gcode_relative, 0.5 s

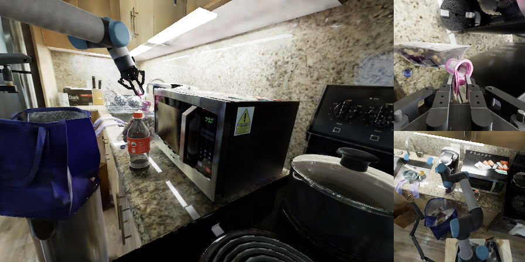R 694 280 267, 37 -23 -90, 77 -46 43, 17. Camera 315 -450 319, 71 64 -28, 68 -73 7

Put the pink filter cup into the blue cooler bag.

G91 G1 X-22.7 Y10.2 Z4.0 A0.2 B2.3 C4.5 S0.0
